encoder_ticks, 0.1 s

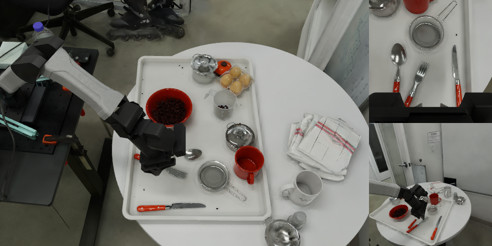R joints -20 136 102 -32 -5 -26, 478 -181 97, 42 -6 -91, 9 -99 11, 35. Camera 599 -579 1030, -5 52 -85, 100 9 0
1816,3593,3208,1687,1989,1758,35

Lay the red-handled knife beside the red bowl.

1776,3589,3215,1682,1993,1688,34
